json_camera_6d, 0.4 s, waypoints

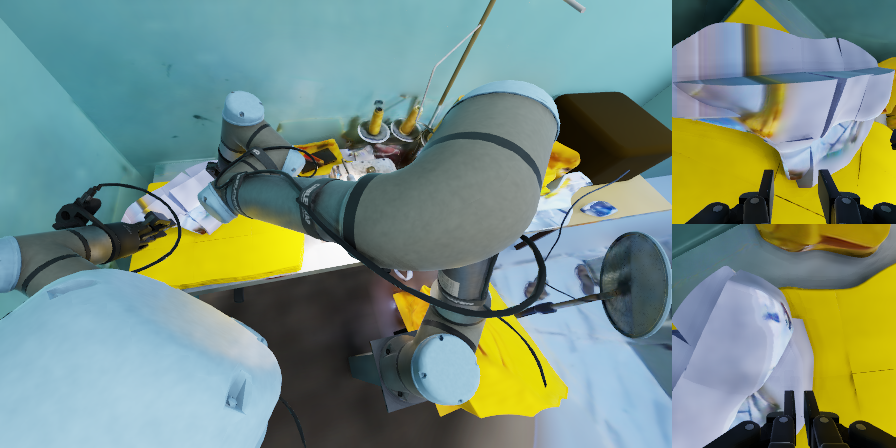R -319 -113 730, -43 37 82, 90 21 38, 10. L -447 11 632, 8 -18 98, 73 -66 -18, 38. Camera 740, 10 -49 -86
{"right": {"position": [-0.319, -0.113, 0.730], "rotation": [0.037, -0.904, 0.425, 0.900, 0.215, 0.379], "gripper": 0.010}, "left": {"position": [-0.447, 0.011, 0.632], "rotation": [-0.682, -0.727, -0.079, 0.728, -0.663, -0.176], "gripper": 0.038}}

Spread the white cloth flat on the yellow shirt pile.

{"right": {"position": [-0.303, -0.124, 0.744], "rotation": [0.113, -0.827, 0.550, 0.902, 0.318, 0.291], "gripper": 0.018}, "left": {"position": [-0.450, 0.011, 0.616], "rotation": [-0.787, -0.604, -0.127, 0.617, -0.771, -0.155], "gripper": 0.038}}
